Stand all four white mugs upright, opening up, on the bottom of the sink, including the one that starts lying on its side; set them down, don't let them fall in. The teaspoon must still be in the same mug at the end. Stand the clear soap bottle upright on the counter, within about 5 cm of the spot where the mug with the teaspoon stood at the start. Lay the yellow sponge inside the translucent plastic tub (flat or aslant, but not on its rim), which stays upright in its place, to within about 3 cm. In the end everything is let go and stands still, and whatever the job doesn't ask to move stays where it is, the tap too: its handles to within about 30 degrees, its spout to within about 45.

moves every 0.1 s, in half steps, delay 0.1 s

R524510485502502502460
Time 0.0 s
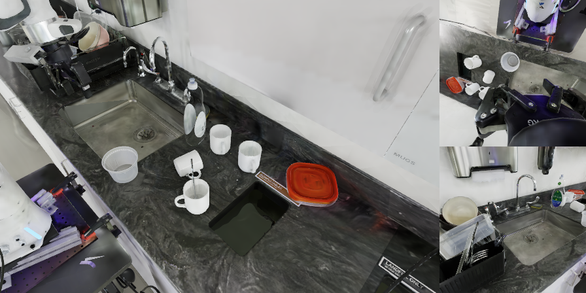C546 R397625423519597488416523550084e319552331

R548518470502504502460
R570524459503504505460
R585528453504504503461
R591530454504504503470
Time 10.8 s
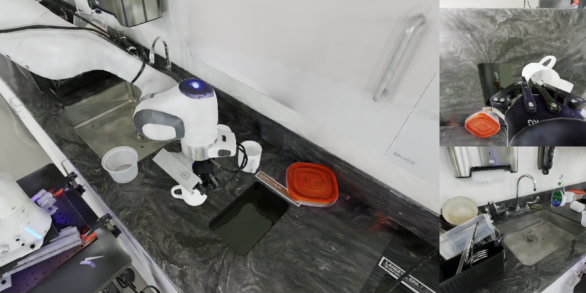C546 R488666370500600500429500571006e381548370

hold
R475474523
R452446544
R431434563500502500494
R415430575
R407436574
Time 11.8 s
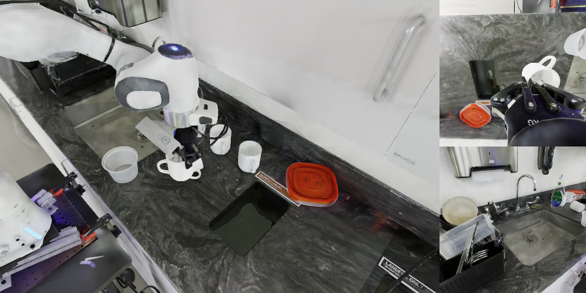C546 R475654387500600498431501572006e367543365

R412480579504502501494
R414484579
R418490580502504500494
R421496578
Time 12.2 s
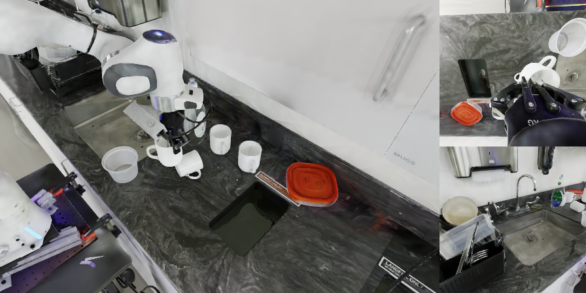C546 R466652400500600499432500573006e361542363

R423500578
R423508576502504498494
R425512575
R427518573
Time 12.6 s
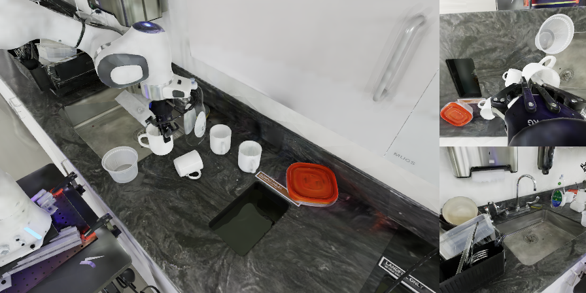C546 R456653412498600499433500574006e359542363

R429524573
R432530571505502497494
R432534571505502497494
R430540567505502497494
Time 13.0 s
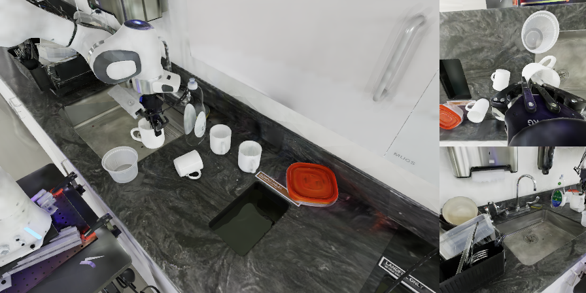C546 R448657421498600498433501574006e358541364

R430546565506502497494
R429552563506502497494
R429558559506502497494
R428562557506502499494
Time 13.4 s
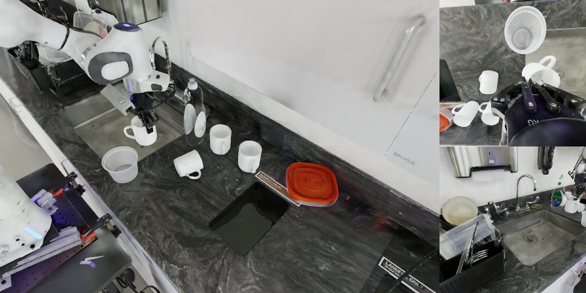C546 R438664431500600497433502574006e357541367

R428564555506502499494
R426566550506500499494
R425568548506500499494
R423568546506500501494
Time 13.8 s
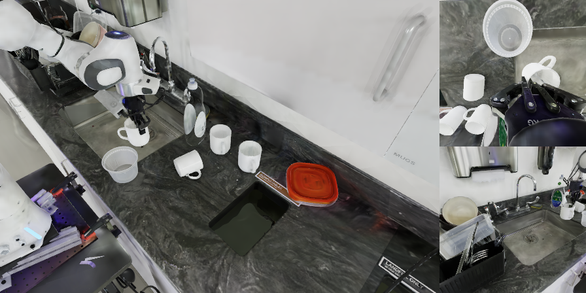C546 R430671438500600497432502573006e358542370

R422566542506500501494
R422566540506500501494
R422566536506500499494
R421568534506500499494
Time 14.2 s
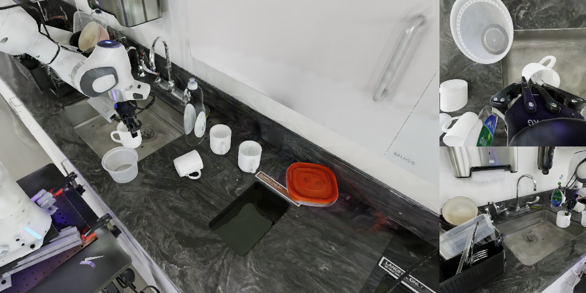C546 R419681444500600497431502572006e359543375

R419568531506500501494
R419568529506500501494
R424572526
R426576524506500501494
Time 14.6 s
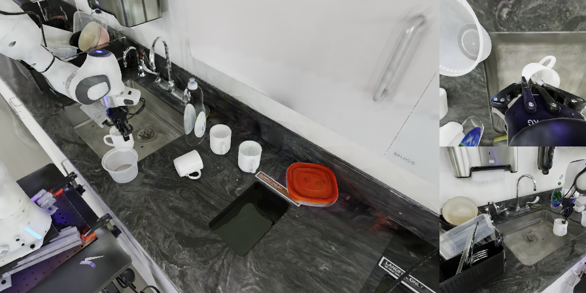C546 R407691449500600498429502571006e361545381

R431576521
R448556513
R460554509
R471548506
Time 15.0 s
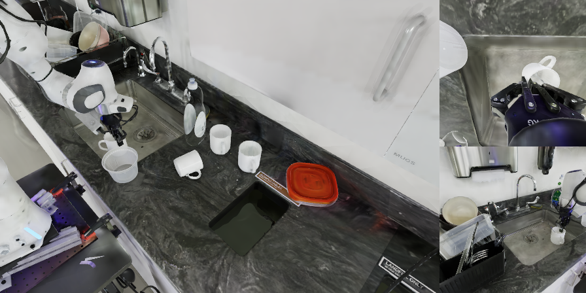C546 R400700451500600498429502570006e364547388

R475544505
R479542503
R484538502
R488532502
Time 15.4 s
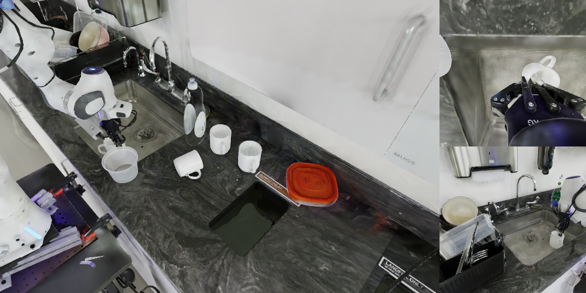C546 R398707452500600498429501570006e366549393

R490526503
R492518503
R493516505
R493516505
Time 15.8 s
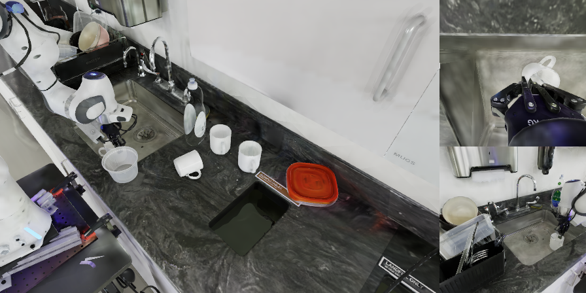C546 R397711451499600498429501570006e368551396

R493518505
R494516503
R494512503
R494508503
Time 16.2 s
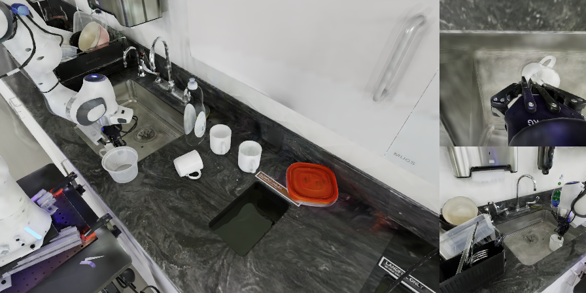C546 R397713451499600498429501570006e369552398

R494504503
R494500503
R492500503
R492500503
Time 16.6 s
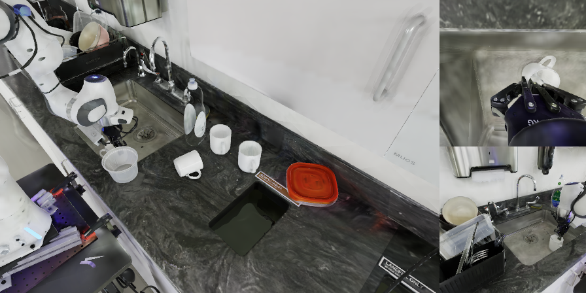C546 R397713452499600498429501570006e369553399

R492500501
R492500497
R493500495
R495500495
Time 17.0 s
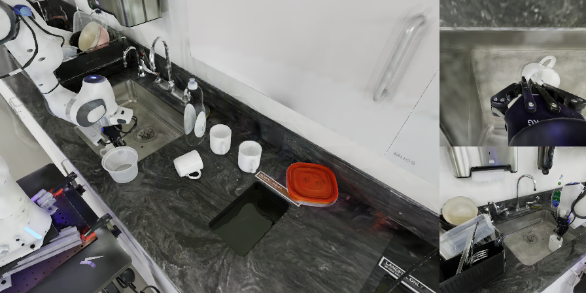C546 R397713453500600500429500571006e369553399

R495500495
R495500495
R495500495
R495500495
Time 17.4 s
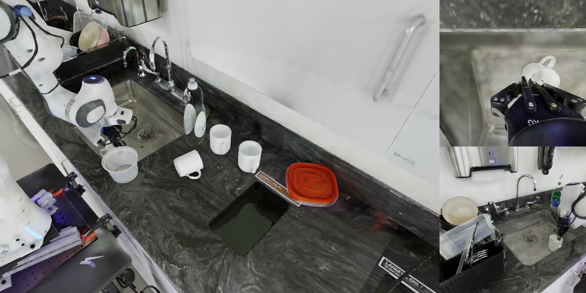C546 R397713452500600500430500571006e369553399

R497498495
R497498495
R499498496
hold
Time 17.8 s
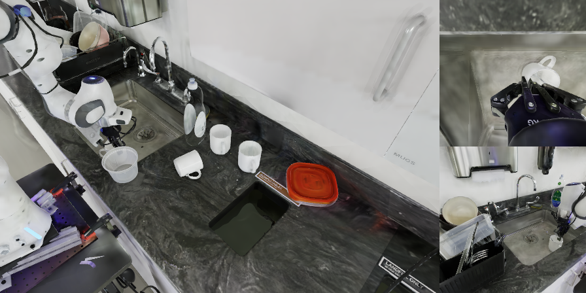C546 R396713452500600500430500571006e369553399

hold
hold
hold
R502498498500498500526
R502498498500498500526
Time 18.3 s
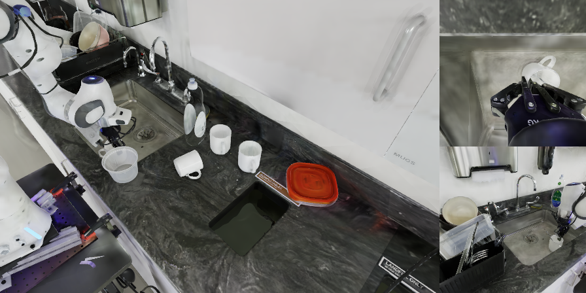C546 R396713452500600500430500571007e369553399

R502498498500498500525
R504498501500498500515
R504498503500498500506
R504500503
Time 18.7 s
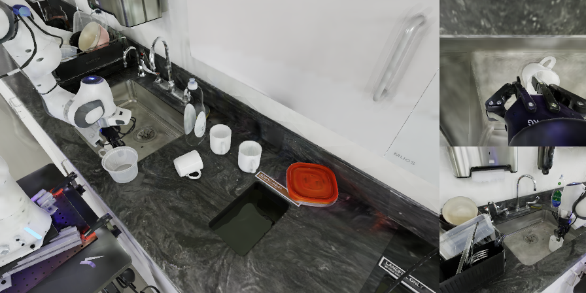C546 R396713452500600500429500571032e369553398

hold
hold
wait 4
R504456501
R504412501
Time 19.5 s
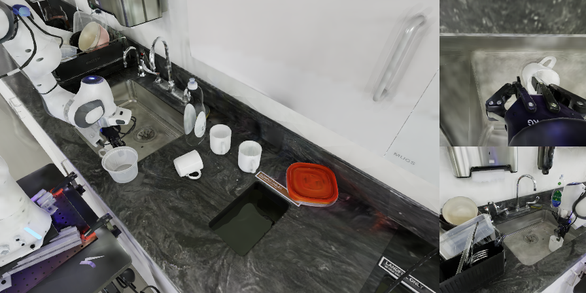C546 R396713452500600500429500571032e368552397

R518380500500500498529
R529364498503500496529
R552364491505500495526
R571372485507500495516
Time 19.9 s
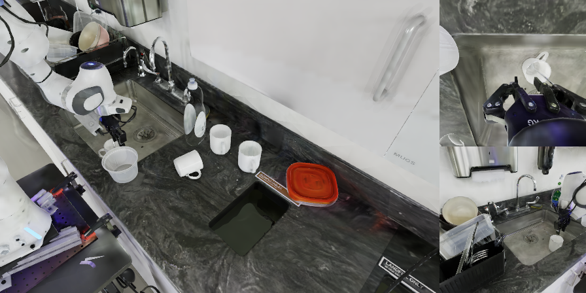C546 R401696453501600501429500570053e362546386

R587382482507500493507
R597390483507500493500
R599394485507500493500
R598394489505500493500
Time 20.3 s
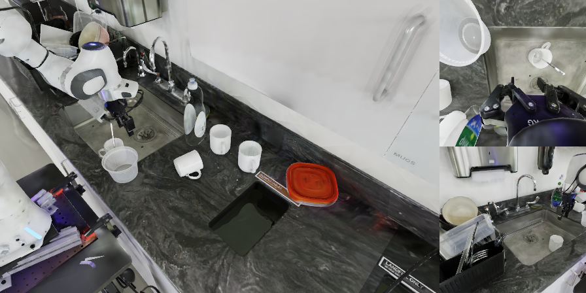C546 R413680451504600504429500571060e357542374

R596392489505500493500
R596392491505500493500
R596390489505500493500
R597390487505500493500
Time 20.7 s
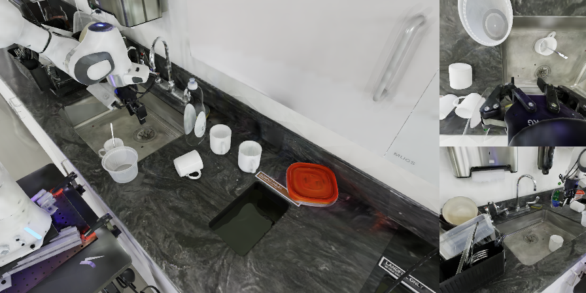C546 R429662449508599509429499571060e354541367

R597390487503500492500
R597390487503500492500
R598392489503500492500
R600392492503500492500
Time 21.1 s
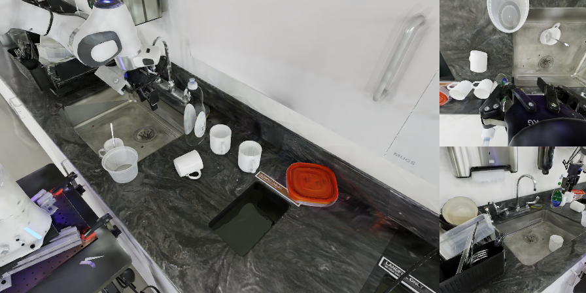C546 R443644447512599512430500571060e353541363

R605396496503500492500
R609400501503500492500
R614406510505500495500
R621414517505500495500
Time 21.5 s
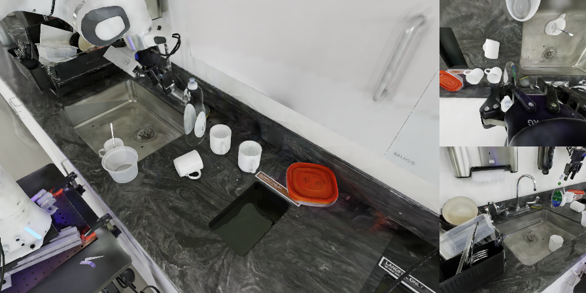C546 R457626445517597516429501571060e354541363

R604444522
R586474524
R563496525500500500500
R549506525
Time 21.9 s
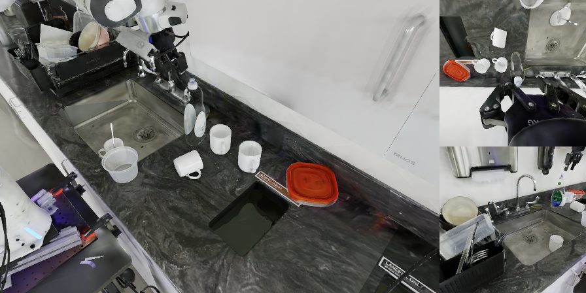C546 R468617446519597518429500571060e358541366

R542508520
R538506515
R537504513
R533510513
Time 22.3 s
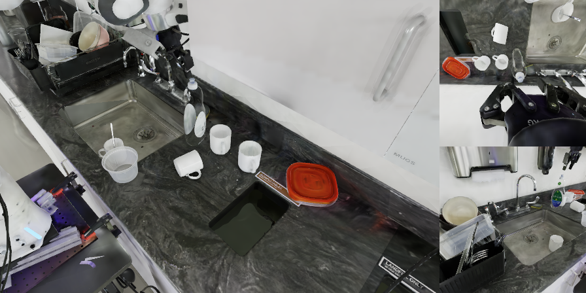C546 R472616447519596519429500570060e360542368

R531516512
R525518511
R523518511
R521514511
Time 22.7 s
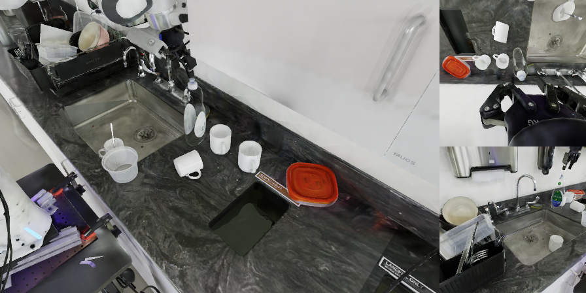C546 R473616448518597518429500570060e361542369

R519512511
R517512508
R517512508
R515512508
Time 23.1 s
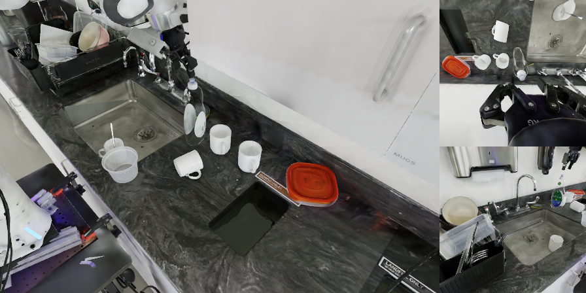C546 R474617448518597518429500571060e362543370

R511510508
R507504507
R501500504
R498496502
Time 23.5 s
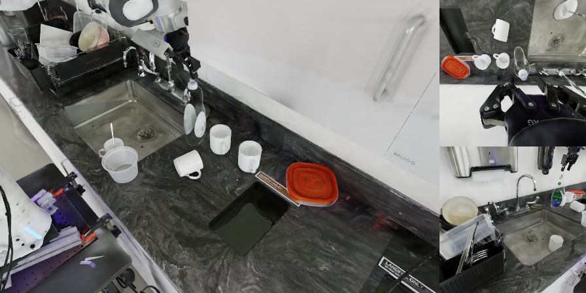C546 R476618449518597518429500571060e364543372

R496496499
R494498499
R494498499
R494498499
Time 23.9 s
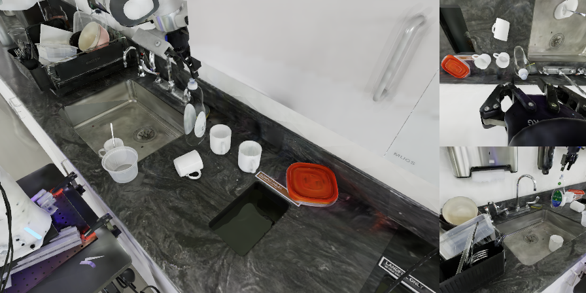C546 R476618449518597518429500571060e364543372

R494498497
R496498497
R497498495
R496498497
R502522502
R509548509
R512564514
R522572517
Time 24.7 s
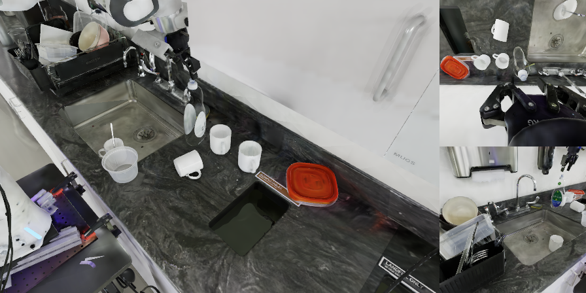C546 R475620449517597517429500571060e365543372

R526570520
R526562520
R524548517
R520536515
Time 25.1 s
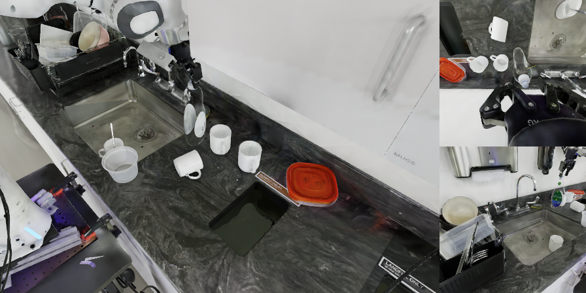C546 R477629451516597517429499571060e367544375

R516524512503498494500
R515516510503498494500
R513512508
R513512508
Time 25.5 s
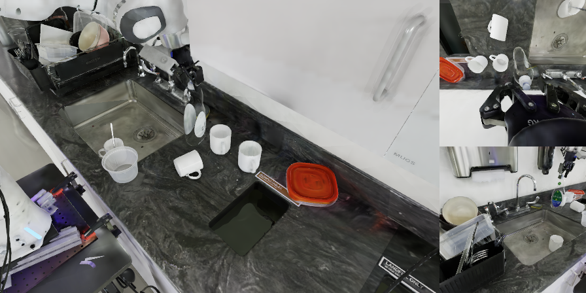C546 R477631451516597517429500571060e368545376

R513512508
R513512508
R509512505503500496460
R507510505502500498460
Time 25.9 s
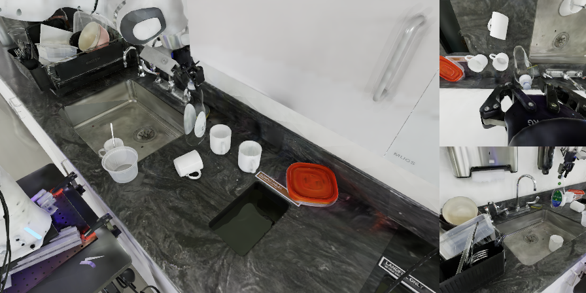C546 R478631452518597518429500570058e368545376

R504504503500500500460
R502500500500500500460
R502498500500500500463
R497510495498500502470
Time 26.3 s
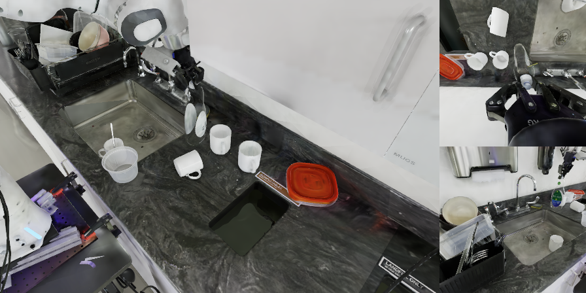C546 R479631453519596519429500570030e369545376

R496508497498500502470
R496508497498500502470
R497508495
R497508495
R497508495
R497508495
R496492497
R496474497
R491458491
R488444484
R490444484
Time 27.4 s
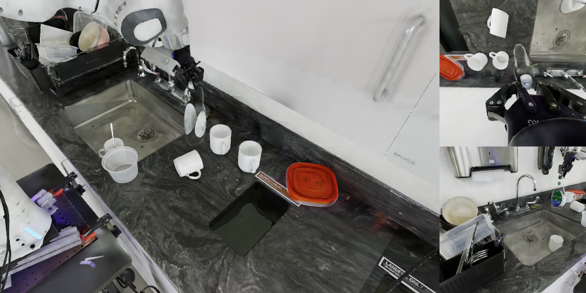C546 R479631452518597519429500570030e368545376

R494446487
R497450490
R499456492
R501462494
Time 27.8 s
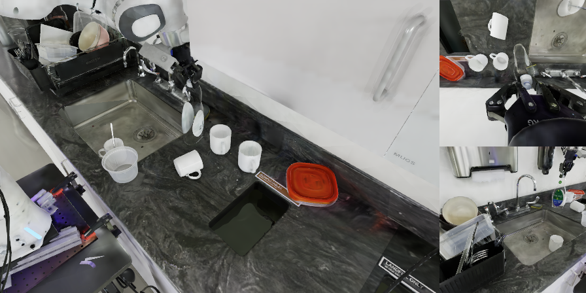C546 R478627451517597518429499570030e367544375

R501476496
R500490498
hold
R502506500
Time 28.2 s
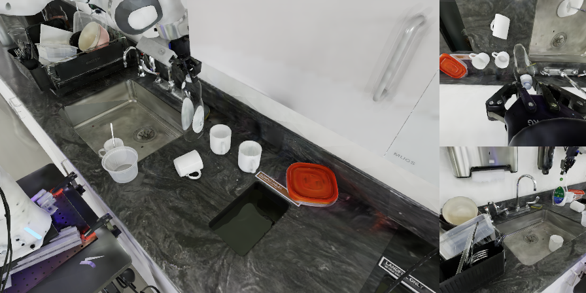C546 R478623450518597518428500570030e366544374

R502506502
R502506502
R502506502
R502506500
